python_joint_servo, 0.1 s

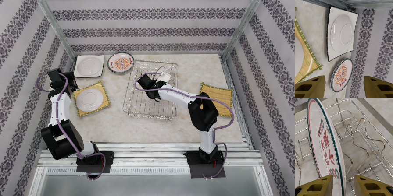R joints 44 113 87 -39 47 70, 403 -74 132, 71 -32 -62, -52 -84 -16, 23. L joints 26 80 61 -17 11 -83, 396 437 210, 80 15 -59, 58 10 81, 42. Camera -159 6 956, 50 1 -87, 0 -100 -1
right.servo_j([0.767, 1.980, 1.520, -0.681, 0.822, 1.220])
right.gripper.move(0.023)
left.servo_j([0.445, 1.398, 1.058, -0.294, 0.184, -1.447])
left.gripper.move(0.042)

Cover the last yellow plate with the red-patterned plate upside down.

right.servo_j([0.780, 2.013, 1.582, -0.752, 0.853, 1.233])
right.gripper.move(0.000)
